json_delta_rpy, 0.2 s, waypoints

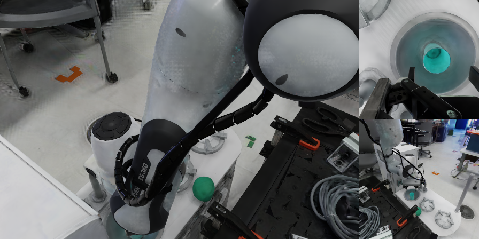R 560 178 55, 0 0 -100, -77 63 0, 78. Camera 237 390 813, 42 -53 -74, -78 -62 0

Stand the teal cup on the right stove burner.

{"arm": {"position": {"x": 0.6, "y": -0.5, "z": -6.5}, "rotation": {"roll": 0.1, "pitch": -0.1, "yaw": 0.0}}}
